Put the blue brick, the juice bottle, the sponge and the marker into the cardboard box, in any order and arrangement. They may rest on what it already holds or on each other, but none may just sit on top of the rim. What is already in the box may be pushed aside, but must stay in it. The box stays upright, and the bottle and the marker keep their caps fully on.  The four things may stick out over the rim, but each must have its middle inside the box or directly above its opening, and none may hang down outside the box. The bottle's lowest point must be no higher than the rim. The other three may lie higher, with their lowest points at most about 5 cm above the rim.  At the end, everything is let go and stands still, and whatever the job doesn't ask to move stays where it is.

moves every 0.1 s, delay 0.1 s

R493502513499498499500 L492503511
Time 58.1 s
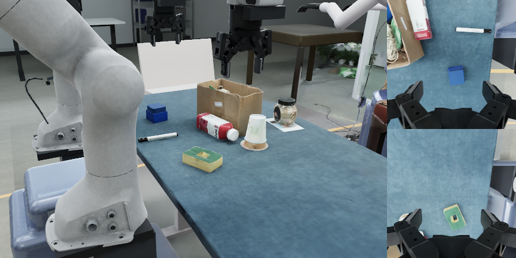C523 R529558453500600502411501455085e422476399 L475558566501600501411502455085e368475512

R485503526498495498500 L485505522
R478505537498493498500 L478508532
R474511544498493498500 L473511539
R473516544499493498500 L471513540
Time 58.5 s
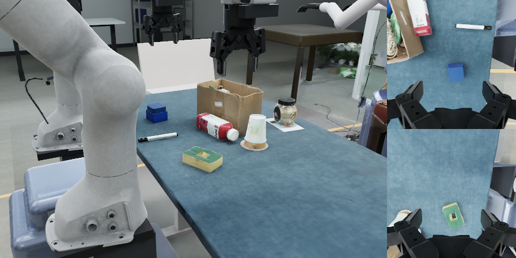C523 R525558459502600500414502450085e422476399 L472559571502600500411501454085e368475512

R474521542499493498500 L471514538501501501500
R476530538499493499500 L471514537
R478536535498493499500 L472514537
R479540534498494500500 L473514538501502502500
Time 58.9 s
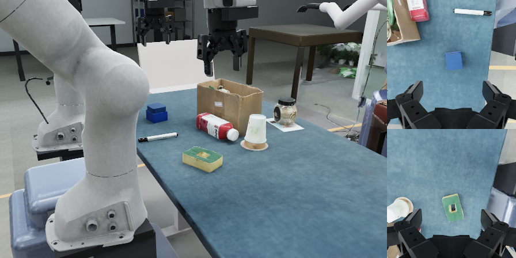C523 R518562471506600498419504442085e423475399 L464561582502600499411501454085e368475512

R481545531498494500500 L481512527
R483548528498493501500 L489510517500502502500
R485550525498493501500 L495508509501502502500
R486552521497494501500 L498506506501502502500
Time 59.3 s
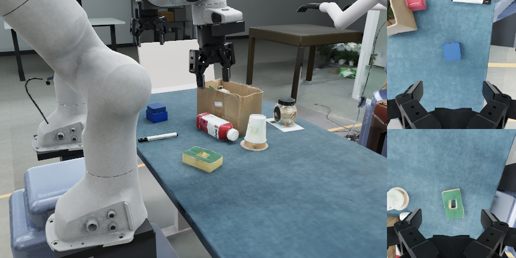C523 R514572480510599496424505435085e427473402 L459563588502600499411501454085e368475512

R488554518497494501500 L498505506501502502500
R489555515497494500500 L498505505501502502500
R491556512496493500500 L498505505
R493556509495493499500 L498504504
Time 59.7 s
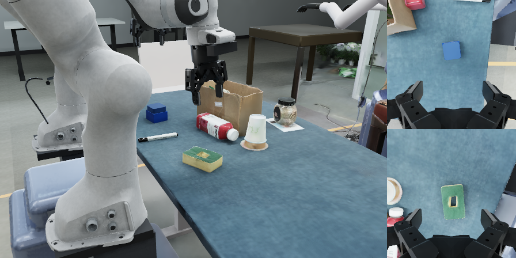C523 R510586485511599495429504430085e434470409 L459564589501600499411501455085e369475512

R495553506495493499500 L499502503
R497542504496495499500
R499537501497496500500
R501531500497497500500
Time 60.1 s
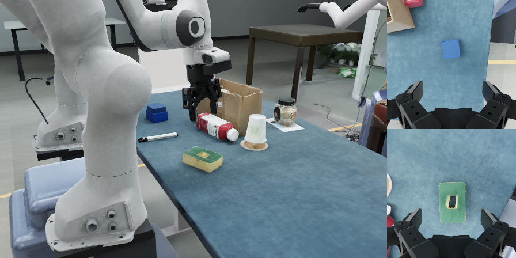C523 R508599487512599492434502425085e443468417 L458565590500600499411500455085e370474513

R502528499498497499500
R501526498498498499500
R500524498
R499521498498499500500
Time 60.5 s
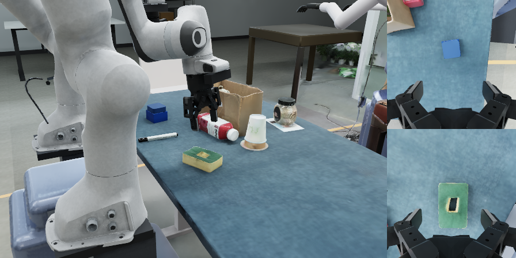C523 R509605488513599491436501423085e449467422 L458565590500600500411500455085e370474513

R499519498
R499518499499499500500
R499517499
R499517499499499500500
